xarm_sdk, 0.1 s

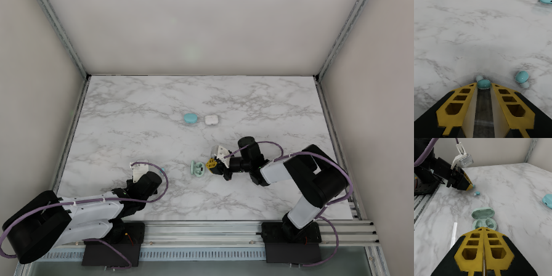R 233 -17 67, 15 90 -41, 99 -17 -1, 0. L 211 225 12, 74 7 -67, 9 -100 0, 21. Camera -164 1 956, 50 -1 -86, -1 -100 1
right.set_servo_cartesian([232.5, -16.7, 66.9, -178.6, -65.6, 78.9])
right.set_gripper_position(0)
left.set_servo_cartesian([211.2, 225.0, 12.5, 179.9, -47.9, 5.4])
left.set_gripper_position(188)

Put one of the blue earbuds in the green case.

right.set_servo_cartesian([232.7, -16.8, 66.8, -178.5, -65.6, 78.9])
left.set_servo_cartesian([208.8, 226.1, 10.6, 180.6, -47.3, 4.9])
left.set_gripper_position(132)
